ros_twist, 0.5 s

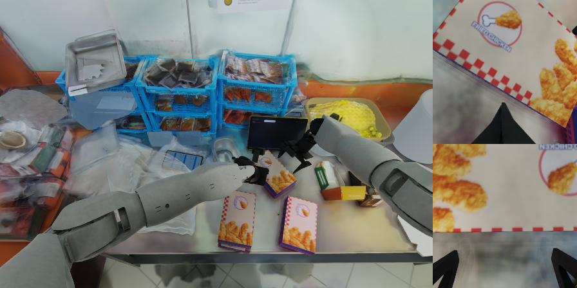R 630 -249 42, -28 43 -86, 84 55 0, 90. L 548 -110 75, 29 -43 -85, -40 -86 30, 0. Base. Head 0 55. Camera 161 60 849, 58 0 -82, 0 -100 0

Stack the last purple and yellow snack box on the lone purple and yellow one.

right_twist: {linear: {x: 0.004, y: 0.017, z: 0.001}, angular: {x: 0.01, y: 0.00, z: 0.01}}
right_gripper: {position: 0.090}
left_twist: {linear: {x: -0.015, y: 0.023, z: -0.084}, angular: {x: 0.06, y: 0.11, z: 0.12}}
left_gripper: {position: 0.000}
cmd_vel: {linear: {x: 0.000, y: 0.000}, angular: {z: 0.000}}
head: {pan: 0.00, tilt: 0.00}
